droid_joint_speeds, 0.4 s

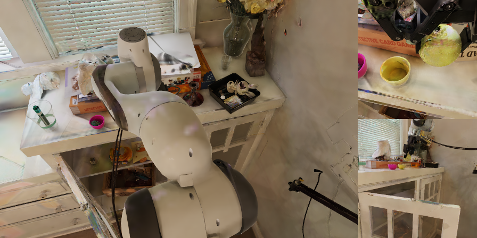R joints -22 34 13 -73 -6 124 -7, 784 -156 93, 29 1 -96, -3 -100 -2, 59. Camera 148 -3 747, 55 -30 -78, -48 -88 0

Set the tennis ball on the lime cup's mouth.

[0.15, -0.03, 0.00, -0.08, -0.06, 0.06, 0.22, 0.78]
